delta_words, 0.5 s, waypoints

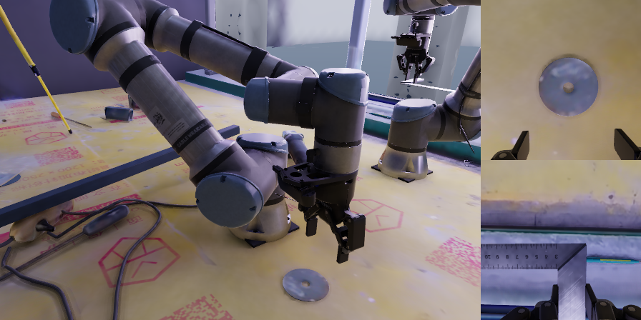R 660 235 1361, 0 100 1, -64 0 77, 29. L 159 404 535, 0 100 0, -44 0 90, 87. Camera 477, 0 39 92, 100 0 0

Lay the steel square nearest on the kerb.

R right 28 down 130 near 28 cw 3 close 29 L right 1 down 25 cw 1 open 1
